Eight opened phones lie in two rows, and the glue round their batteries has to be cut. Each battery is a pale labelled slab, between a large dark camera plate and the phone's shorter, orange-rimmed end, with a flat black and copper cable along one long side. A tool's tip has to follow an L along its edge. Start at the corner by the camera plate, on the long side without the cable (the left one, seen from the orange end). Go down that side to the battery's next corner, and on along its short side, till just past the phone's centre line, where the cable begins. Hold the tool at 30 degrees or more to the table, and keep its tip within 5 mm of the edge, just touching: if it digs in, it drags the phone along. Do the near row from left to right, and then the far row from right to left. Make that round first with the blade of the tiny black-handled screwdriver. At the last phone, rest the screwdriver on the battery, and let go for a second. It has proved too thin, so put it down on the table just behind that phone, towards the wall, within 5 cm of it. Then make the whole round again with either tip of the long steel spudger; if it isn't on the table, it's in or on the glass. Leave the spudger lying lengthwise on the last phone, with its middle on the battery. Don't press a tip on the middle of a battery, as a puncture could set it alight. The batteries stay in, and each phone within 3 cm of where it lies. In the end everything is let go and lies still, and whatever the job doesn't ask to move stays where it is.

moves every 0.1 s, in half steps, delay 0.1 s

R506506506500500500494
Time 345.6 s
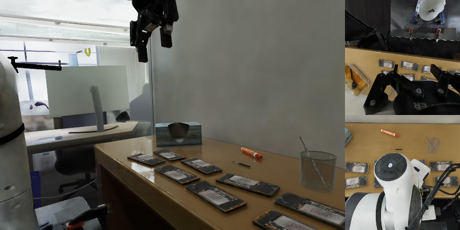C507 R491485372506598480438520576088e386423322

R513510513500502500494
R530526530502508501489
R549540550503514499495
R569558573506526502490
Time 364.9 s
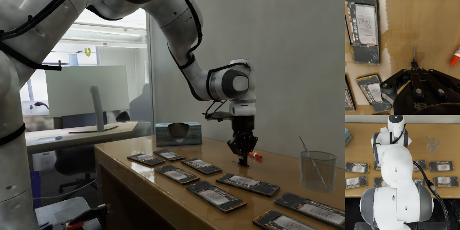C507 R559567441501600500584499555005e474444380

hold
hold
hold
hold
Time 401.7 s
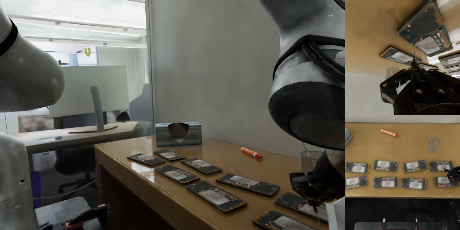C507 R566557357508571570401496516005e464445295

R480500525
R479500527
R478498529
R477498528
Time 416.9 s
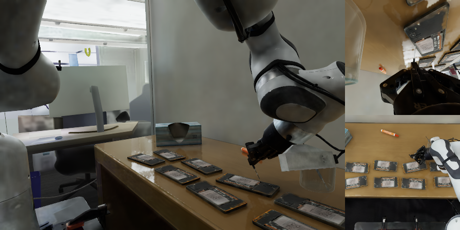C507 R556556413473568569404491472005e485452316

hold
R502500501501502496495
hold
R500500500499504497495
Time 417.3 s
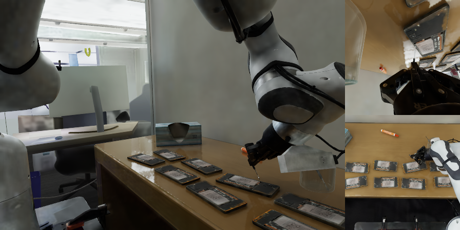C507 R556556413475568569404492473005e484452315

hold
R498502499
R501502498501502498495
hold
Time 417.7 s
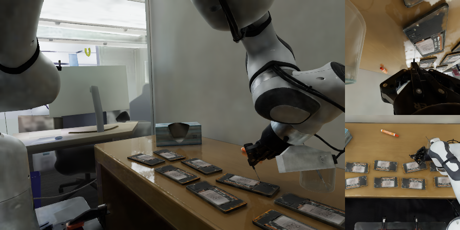C507 R556556413476568569404493474005e484451315

R501502498502502497495
hold
R500502500501504496495
hold
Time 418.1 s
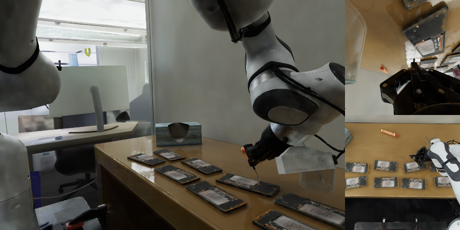C507 R556556413478568570403495475005e483451314

hold
R496500502
R496500502
R493500507
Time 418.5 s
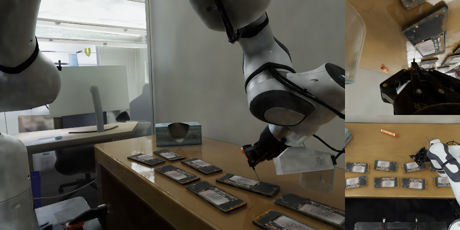C507 R556557413479568570403495476005e483451314

R491500510
R484500516
R479500520
R475500522501500498495
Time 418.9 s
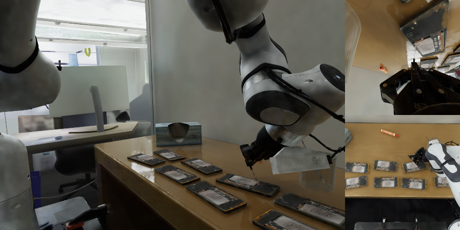C507 R554557415479568571403495476005e483450314

R474500524
R473498523
R473498523
R473498523499500497495
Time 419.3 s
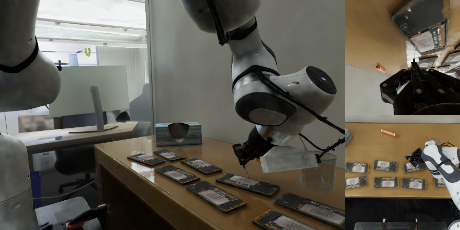C507 R550557419479567571403496476005e482449315

R474498524
R475498522
R475496522501500498495
R479496520
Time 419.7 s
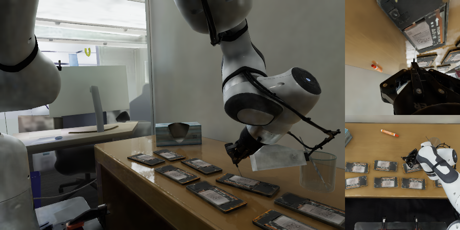C507 R546557423480568571403497476005e482448315

R483496518
R488496514
R491496510
R496496507501500498495
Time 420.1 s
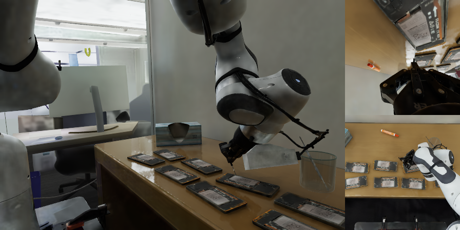C507 R543557425480567571403497476005e482448316

R498496506
R499496502
R498494499
R494494494
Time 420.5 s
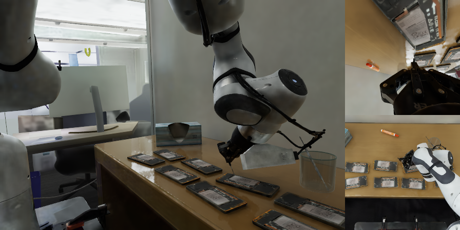C507 R542557426480567571403497476005e481447315

R492496490
R487496484
R483494479
R482494476
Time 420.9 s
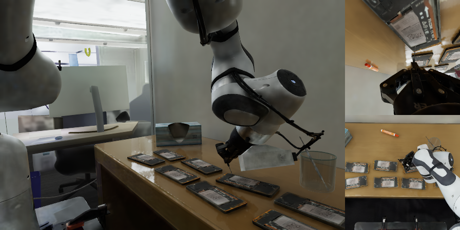C507 R540557423480567572403497476005e480447314

R481494475
R483494479
R485494483
R491480492
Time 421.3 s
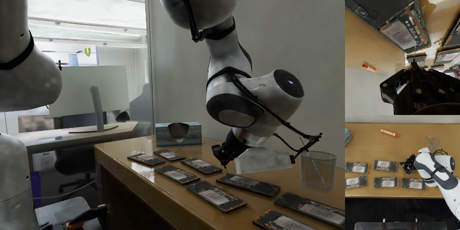C507 R536557419480567572403497476005e477445311

R498468499
R502460508501496496495
R500458514501494496495
R487460544504482493495
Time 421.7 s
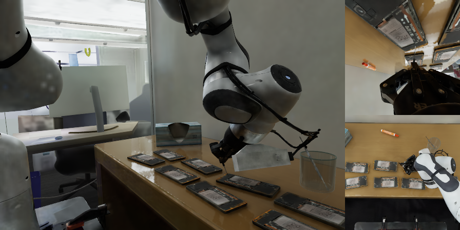C507 R536553420481567572403499475005e476443311

R476460571509470494495
R466470612512460493495
R463480644514452493495
R469498646517450492495
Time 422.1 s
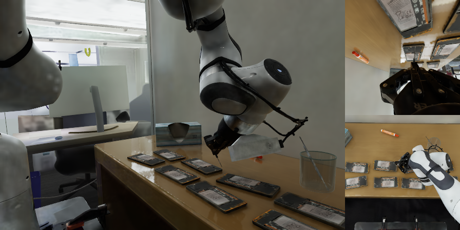C507 R528549435471565570409505458005e479445317

R478516632519452496495
R494532588517464500495
R509540552513474502495
R516532523511484502495
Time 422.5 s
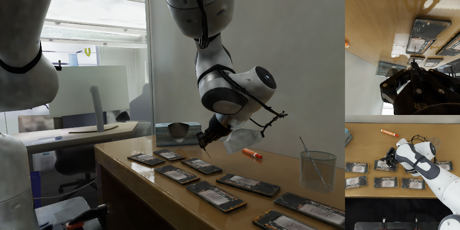C507 R524552449462562568418511444005e486450323

R518520510507488504495
R517510504505492503495
R514504505502492504495
R511504505501492503495
